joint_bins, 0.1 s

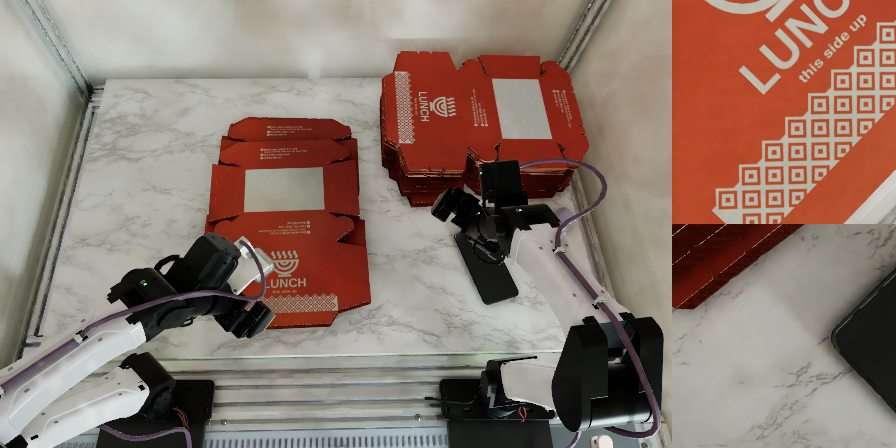R joints 8 75 49 -36 -3 40, 309 -260 114, 46 10 -88, -45 -83 -33, 92. L joints -41 52 37 -46 3 1, 160 142 120, 32 -38 -87, -71 -70 5, 86. Camera -136 0 967, 46 -1 -89, 0 -100 2

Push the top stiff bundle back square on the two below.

132 133 129 136 133 150 255 101 138 133 122 107 90 249
